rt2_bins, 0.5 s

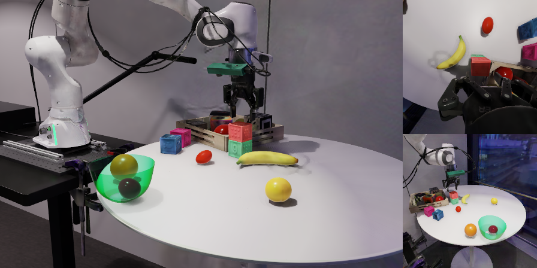R 624 178 123, 2 2 -100, -98 19 -1, 75. Camera 1177 -891 375, -54 81 -25, 83 55 0

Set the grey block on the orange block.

0 77 152 127 128 128 114 16
